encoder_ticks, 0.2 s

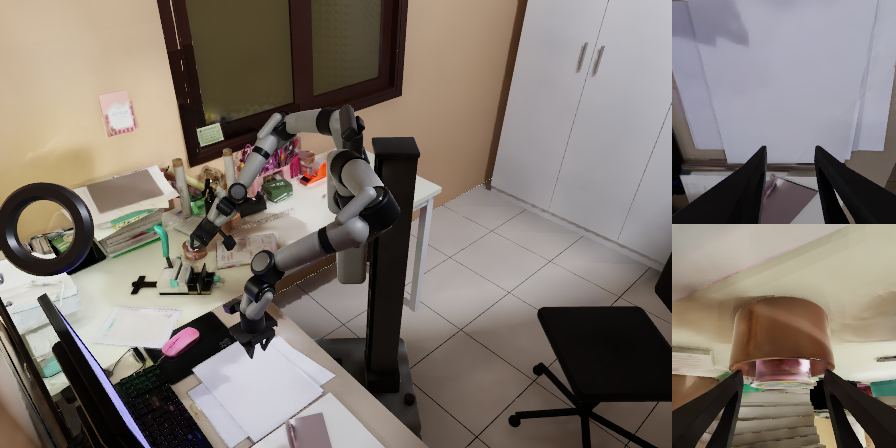R joints -71 36 -94 -92 -59 7 -49, 566 -134 58, 60 -16 -79, 27 96 0, 61. L joints -74 101 -86 -115 21 36 -53, 294 447 140, 0 0 -100, -77 -64 0, 35. Torso joints 548. Base. Camera 125 1309 1111, -3 -82 -56, -100 4 0
1236,2459,980,1005,1378,2133,1485,61,1202,3201,1072,744,2285,2460,1446,35,548,0,0,2048

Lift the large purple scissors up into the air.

1236,2458,979,1006,1378,2135,1485,62,1202,3201,1072,744,2285,2460,1446,36,548,0,0,2048
